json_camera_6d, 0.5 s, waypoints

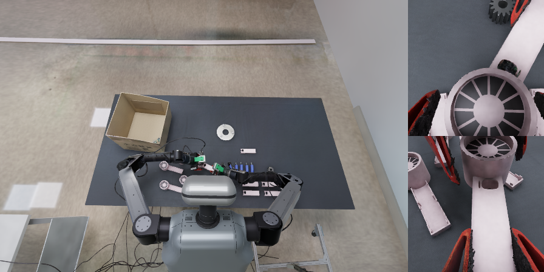R 58 223 1170, -76 -10 64, 42 -83 37, 32. L -26 182 1177, 55 27 79, 8 92 -37, 81. Camera 1246, 2 -39 -92
{"right": {"position": [0.058, 0.223, 1.170], "rotation": [-0.493, -0.545, -0.679, 0.417, -0.832, 0.365], "gripper": 0.032}, "left": {"position": [-0.026, 0.182, 1.177], "rotation": [0.829, -0.271, -0.489, 0.083, 0.925, -0.371], "gripper": 0.081}}

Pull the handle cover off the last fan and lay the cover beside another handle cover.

{"right": {"position": [0.058, 0.223, 1.170], "rotation": [-0.493, -0.545, -0.679, 0.417, -0.832, 0.365], "gripper": 0.000}, "left": {"position": [-0.026, 0.182, 1.177], "rotation": [0.829, -0.272, -0.489, 0.083, 0.924, -0.373], "gripper": 0.017}}
